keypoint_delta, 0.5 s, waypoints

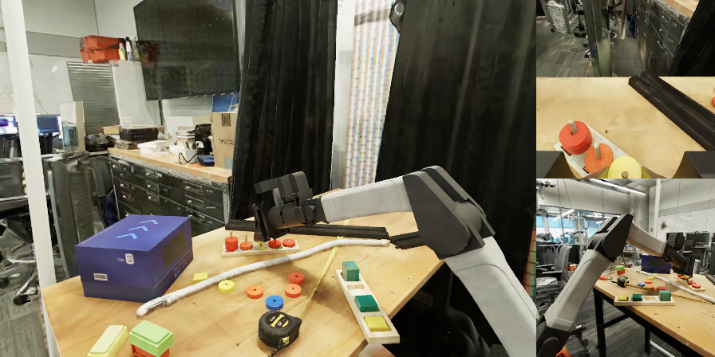R -26 348 757, -60 39 70, 75 -2 66, 33. Camera 393, -1 23 97, 100 2 0

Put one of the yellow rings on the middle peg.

R504484494491499495506498508
